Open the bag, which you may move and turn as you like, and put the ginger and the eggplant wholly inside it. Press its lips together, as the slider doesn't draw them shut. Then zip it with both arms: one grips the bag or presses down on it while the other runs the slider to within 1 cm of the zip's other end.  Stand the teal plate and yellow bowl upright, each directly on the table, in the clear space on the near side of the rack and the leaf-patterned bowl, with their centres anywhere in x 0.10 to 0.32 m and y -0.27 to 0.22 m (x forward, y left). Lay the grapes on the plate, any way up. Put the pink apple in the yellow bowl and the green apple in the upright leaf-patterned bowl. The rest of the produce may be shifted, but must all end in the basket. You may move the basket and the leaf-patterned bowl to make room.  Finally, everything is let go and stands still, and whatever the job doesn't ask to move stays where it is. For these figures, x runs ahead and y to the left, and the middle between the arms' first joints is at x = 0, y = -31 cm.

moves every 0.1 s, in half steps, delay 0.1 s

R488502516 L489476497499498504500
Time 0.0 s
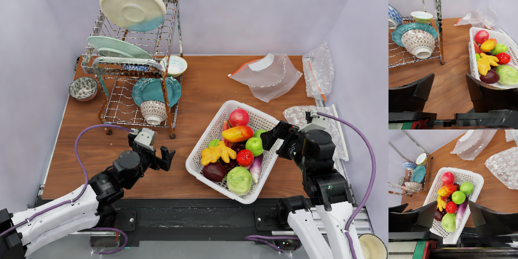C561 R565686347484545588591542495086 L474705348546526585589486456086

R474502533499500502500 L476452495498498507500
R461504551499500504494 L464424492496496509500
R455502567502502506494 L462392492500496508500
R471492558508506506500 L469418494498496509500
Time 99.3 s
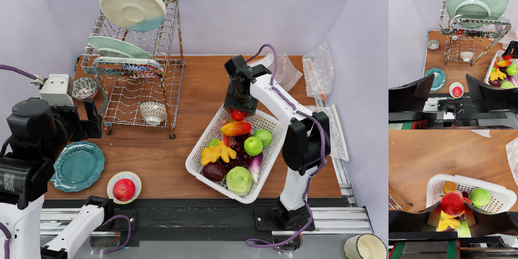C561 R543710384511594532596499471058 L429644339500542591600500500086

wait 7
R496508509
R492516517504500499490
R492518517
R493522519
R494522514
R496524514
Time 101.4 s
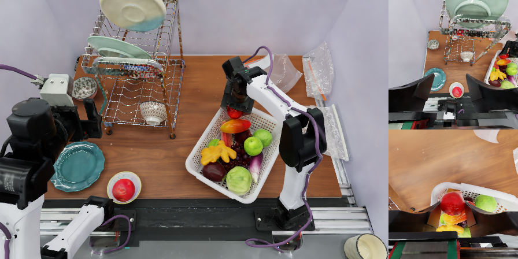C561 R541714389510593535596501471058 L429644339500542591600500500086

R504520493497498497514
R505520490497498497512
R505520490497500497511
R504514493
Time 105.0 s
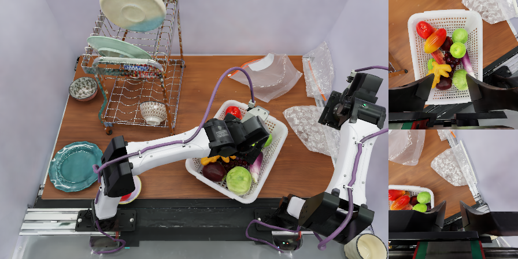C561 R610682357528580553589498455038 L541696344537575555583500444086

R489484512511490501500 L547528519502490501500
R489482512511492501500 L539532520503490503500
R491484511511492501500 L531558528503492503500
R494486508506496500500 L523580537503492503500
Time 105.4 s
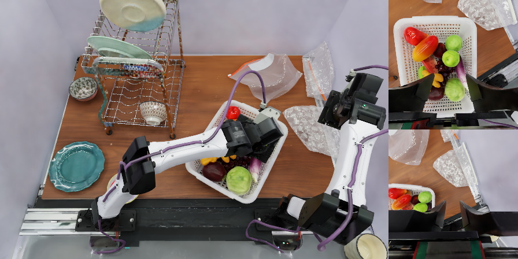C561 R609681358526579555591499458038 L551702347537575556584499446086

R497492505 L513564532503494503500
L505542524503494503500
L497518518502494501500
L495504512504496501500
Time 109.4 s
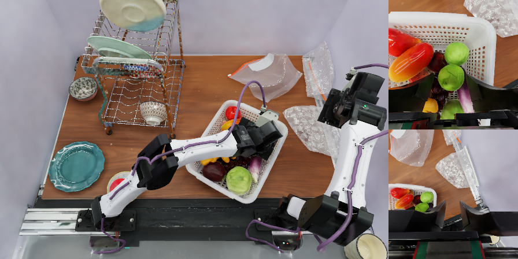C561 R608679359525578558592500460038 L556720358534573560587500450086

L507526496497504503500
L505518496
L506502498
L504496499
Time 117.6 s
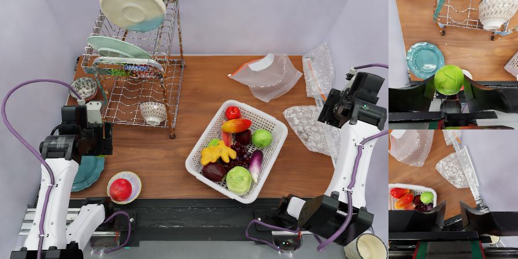C561 R608679359525578558592500460038 L423696342496583556600501506063

L406526536497470497490
L407524567501482498490
L411518588508490500490
L420512613515500502490
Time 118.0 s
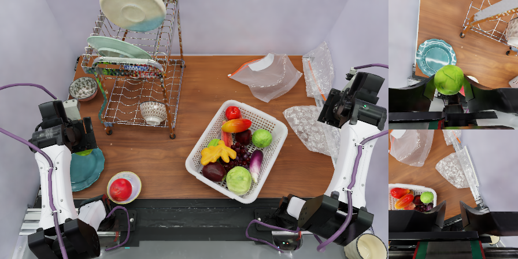C561 R608679359525578558592500460038 L407701346486586550596501526063

L421498629522502504490
L420486646527502507490
L417480658527502507490
L427482657524504505490
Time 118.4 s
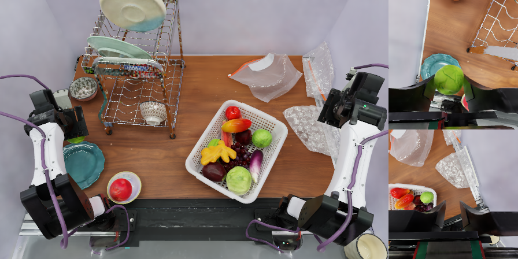C561 R608679359525578558592500460038 L394706364484584552596500529063

L439486653520506505490
L456488648516510504490
L470490646511512503490
L483492647509516502490
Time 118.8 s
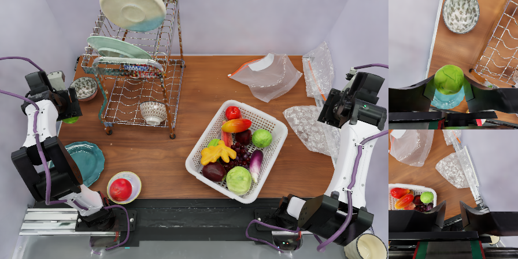C561 R608679359525578558592500460038 L385708382483581556596500528063

L494496643504518501490
L498504636502518499490
L501510625499516498490
L505522603492512494490
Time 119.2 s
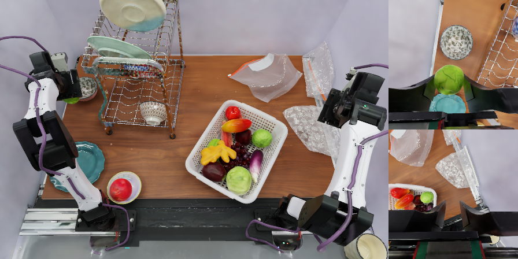C561 R608679359525578558592500460038 L382708405486579560598502521063

L508530585488510493490
L509532568483508492490
L511534553483506492490
L514534540483506492490
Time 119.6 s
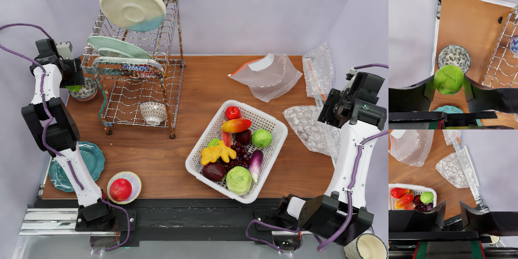C561 R608679359525578558592500460038 L380712420489580558598501518063

L513534532482504495490
L513530523484504494490
L514528519484504496490
L514522504486502496490
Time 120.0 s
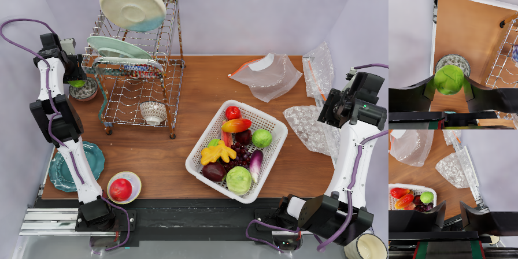C561 R608679359525578558592500460038 L380716428491583555599500516063

L513516496489502497490
L512510490491502496490
L512506492493502498490
L509504495
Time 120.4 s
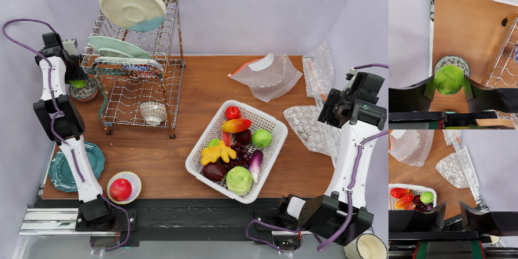C561 R608679359525578558592500460038 L380718428492585552599500516063

L510504497
L508504498
L508506498
L506506498
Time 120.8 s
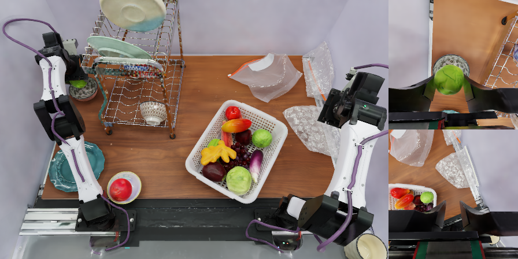C561 R608679359525578558592500460038 L381717428493586551599499515063

hold
hold
L496498501
L497496503
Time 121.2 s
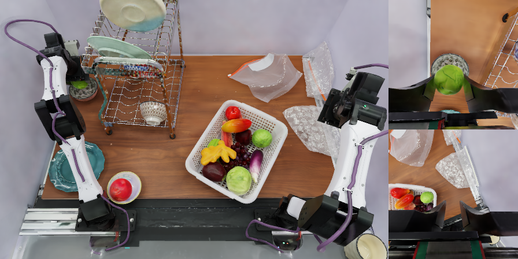C561 R608679359525578558592500460038 L382718427493586550599499515063

L499496502
hold
hold
hold
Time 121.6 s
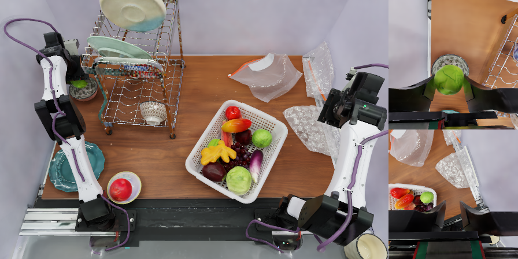C561 R608679359525578558592500460038 L382718428493586551599499515063

L499522496
L499538496498498501490
L500546494
L499534498
L495518506507498504490
L496508509509498504490
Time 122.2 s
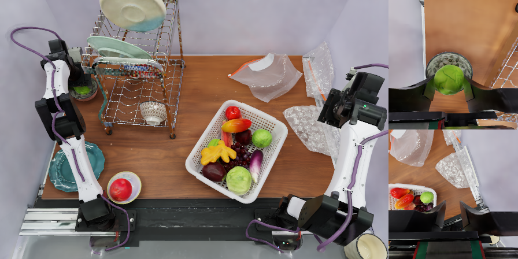C561 R608679359525578558592500460038 L382727426494588547599499515063

L496500507509498504490
L496490509509498504490
L496488509510498505490
L496490507509498504490
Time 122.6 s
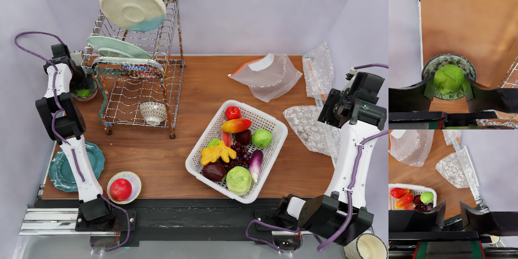C561 R608679359525578558592500460038 L382731426494588547599499515063

L499490504507498504490
L499488502507498502490
L499490502507498502490
L501490502507498502490
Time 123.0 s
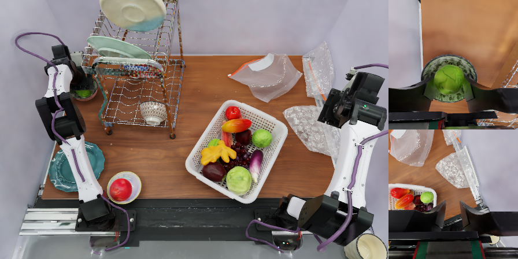C561 R608679359525578558592500460038 L382732427493587548599499515063

L501490502
L500490500505498503514
L500490500504498501514
L500490500502498501514
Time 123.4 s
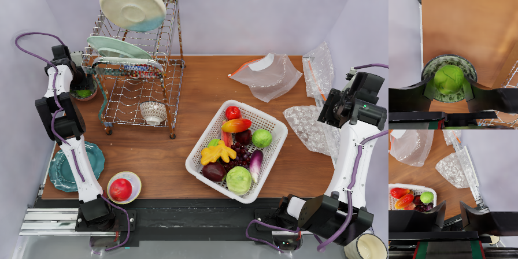C561 R608679359525578558592500460038 L382732428493586550599500515072

L501494496500498500505
L502496493
L502496493
L502498493
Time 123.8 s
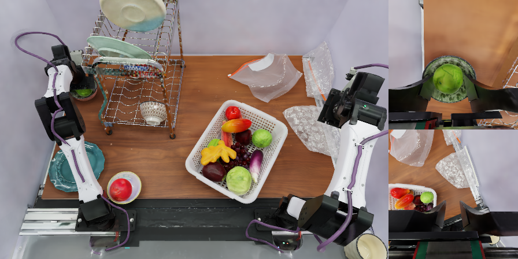C561 R608679359525578558592500460038 L382731428492586551599500515074

L502498493
L502498493
L502498493
L503498495
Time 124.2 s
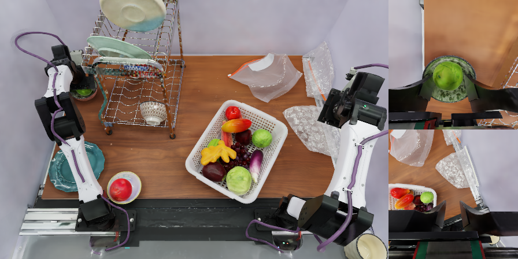C561 R608679359525578558592500460038 L382731428492586551599500515075

L503498495
L501500496
hold
hold
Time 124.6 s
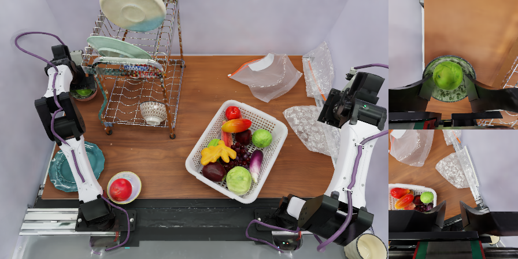C561 R608679359525578558592500460038 L382731427492586550599500515075

hold
hold
L501470498
L501440496
L502402487
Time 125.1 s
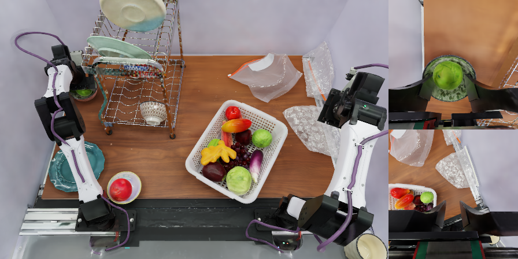C561 R608679359525578558592500460038 L382730425493588547599500516076

L499370490507500502500
L498376486511500503500
L501390481514498504500
L500416477514498504500
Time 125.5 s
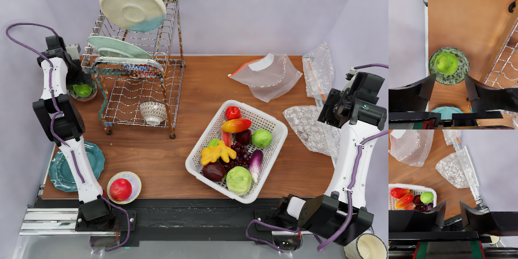C561 R608679359525578558592500460038 L383718422493588547599500516076

L499440475512498505500
L497464474511498503500
L493476475511496503500
L488476472516494504500
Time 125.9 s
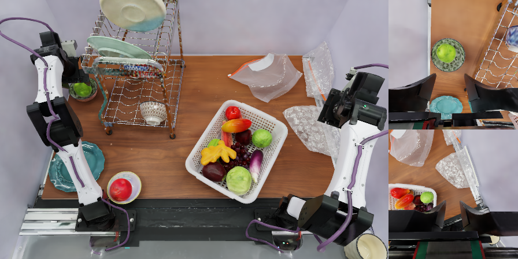C561 R608679359525578558592500460038 L386709415493588547599500516076

L484468473521492506500
L482464466526492509495
L481460464530490510495
L485462454530490510494
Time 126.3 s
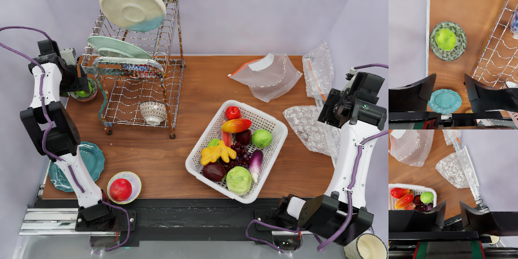C561 R608679359525578558592500460038 L387709404492588547598499519074

L483464451530490510500
L491466440530490510500
L499470432530490510500
L509472424528492511500
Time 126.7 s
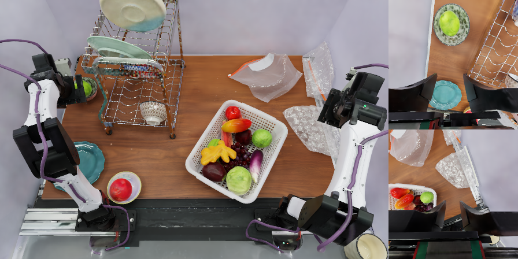C561 R608679359525578558592500460038 L390706387488585552597499524070

L517472422526494509500
L526474424523496508500
L531480422519496507500
L537486418516498506500
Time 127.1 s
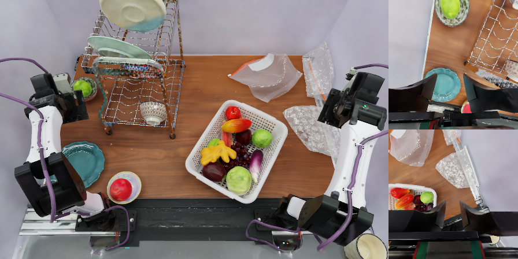C561 R608679359525578558592500460038 L395703372485581557597500526070

L538490416514498504500
L546494416509502504500
L555498417505506503500
L569502428502516501500
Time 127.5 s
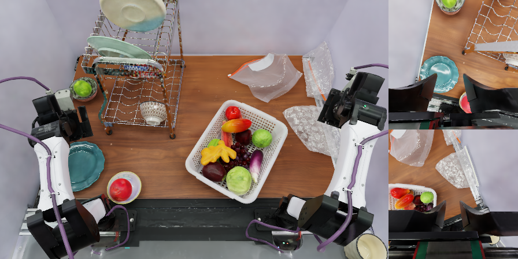C561 R608679359525578558592500460038 L402700356483576562596500527070

L583506436500526500500
L597508453498544499500
L607508467498558499500
L617508480496568499500
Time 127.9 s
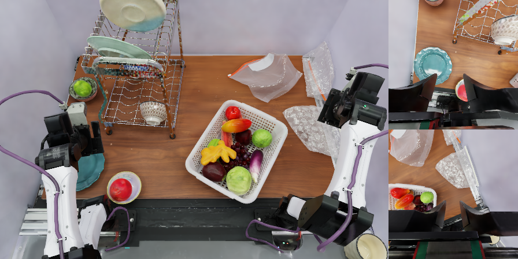C561 R608679359525578558592500460038 L418698343493574567600501509070

L628508490496578499500
L634506494496582499500
L634502496500582500500
L635496500502582499500
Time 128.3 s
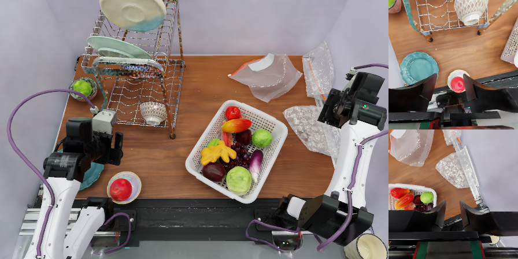C561 R608679359525578558592500460038 L436699339517576563597500474070

L637492504504582499500
L644488514506574498500
L652476527512566497500
L668464540519554494500
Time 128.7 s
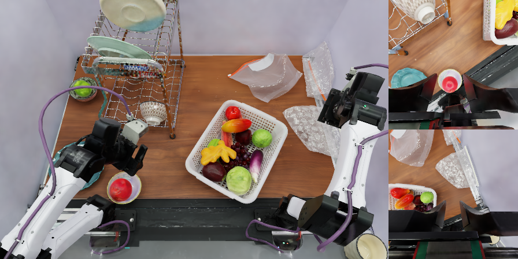C561 R608679359525578558592500460038 L454702333538580546578499438070

L675458551523542493500
L681458557525530493500
L684460561524524491500
L689462561524522491500
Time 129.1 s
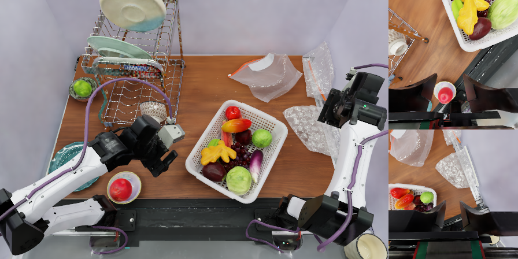C561 R608679359525578558592500460038 L478701333546582534557502418070

L695464562524522489500
L676476561521518488500
L655486561519514486500
L619506559517506487500
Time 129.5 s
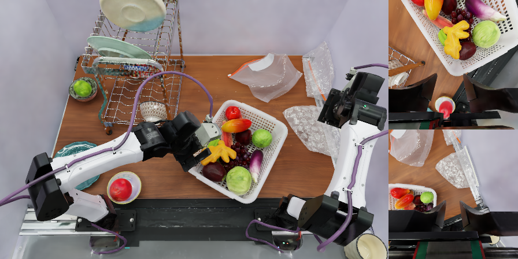C561 R608679359525578558592500460038 L504701338549581531545507411070

L600516563515504487500
L575510551515502487500
L560496541513502486500
L547480534514502485500
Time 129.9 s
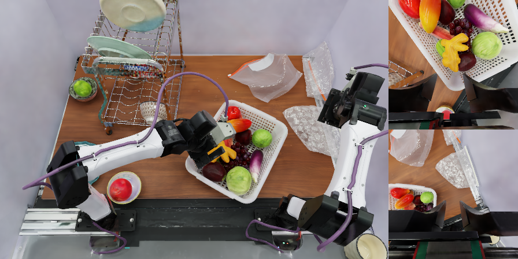C561 R608679359525578558592500460038 L510705342548582532545508411070

L544476531513502486500
L542478529513502486500
L539478528513502486500
L535484525511502488500
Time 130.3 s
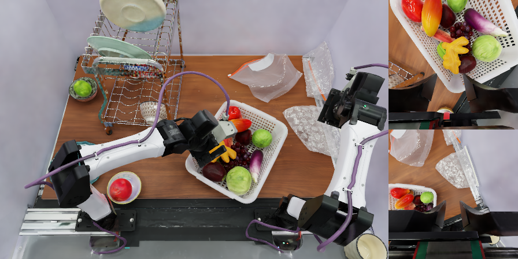C561 R608679359525578558592500460038 L512704343550580533545508411070

L526490519508502491500
L516494512505502494500
L508496506
L502498501
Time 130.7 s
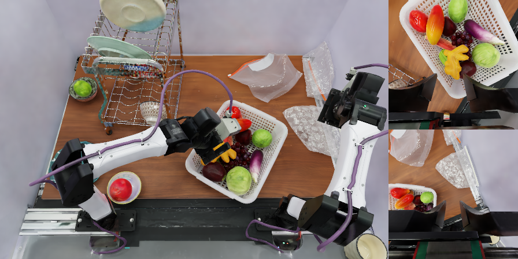C561 R608679359525578558592500460038 L516703346554576536545510411070

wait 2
L497502497
L497502497
L497502497
L497502497
L497502497
L497502497
L497502497
L496504495502504499500
L496506493505506494500
L493510492508508491500
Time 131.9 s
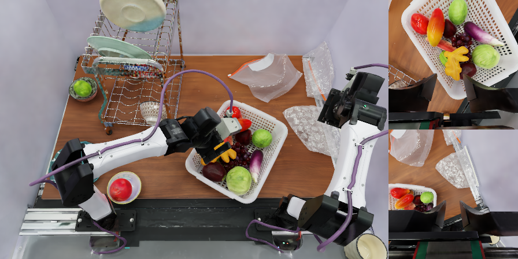C561 R608679359525578558592500460038 L517703346555576536544511411070

L492512488509510489500
L505524494507510490500
L520534503505508490500
L526548509504506491500
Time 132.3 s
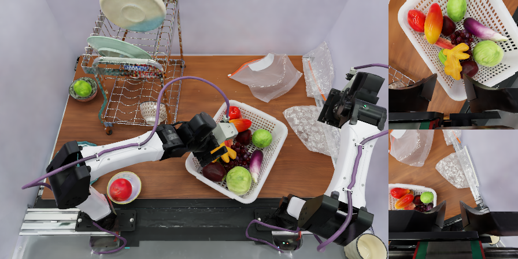C561 R608679359525578558592500460038 L515706346558573537542513410070

L525558507502504493500
L518554503
L515550502
L516538504
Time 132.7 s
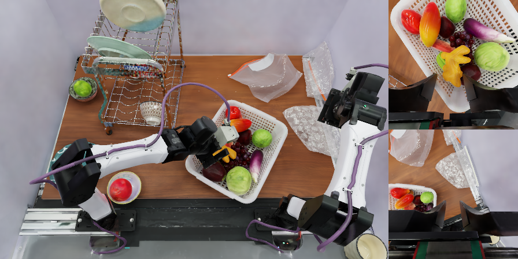C561 R608679359525578558592500460038 L518712347559572537542513410070

L516538504
L508538500
L505536496
L503534497
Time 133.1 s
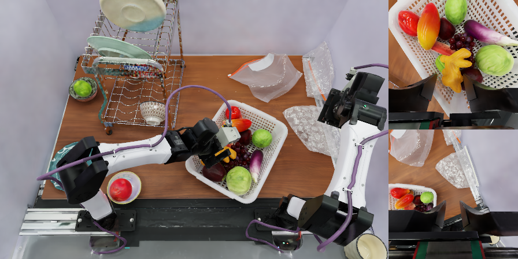C561 R608679359525578558592500460038 L520715348560570538542513410070

L503536497
L501540498
L501540496
L499538496
